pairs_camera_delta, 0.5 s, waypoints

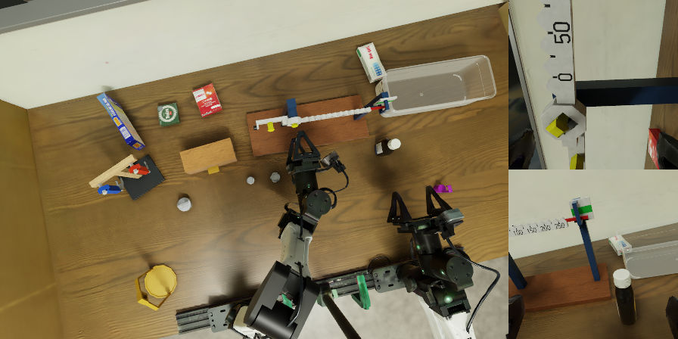R 401 62 734, -18 -97 17, 96 -14 24, 95. L 114 -81 768, -16 -98 11, -3 11 99, 75. Camera 935, -1 -9 -100

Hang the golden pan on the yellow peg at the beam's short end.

R: position x=+0 y=+0 z=+0 rotation rx=+0.1 ry=+0.0 rz=+0.0 | L: position x=-52 y=+39 z=-31 rotation rx=+3.8 ry=+16.4 rz=-10.3 grip=+1
